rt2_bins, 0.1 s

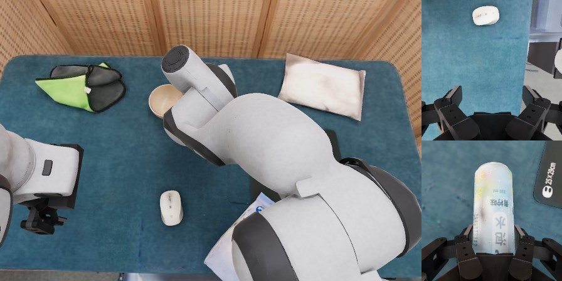R 655 -44 52, 12 -33 -93, -94 -34 0, 53. L 332 258 312, 1 1 -100, -100 -2 -1, 85. Camera 227 -11 868, 37 -1 -93, 2 -100 2

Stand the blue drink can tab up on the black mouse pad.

0 128 128 138 137 130 125 215 128 128 128 128 128 128 0
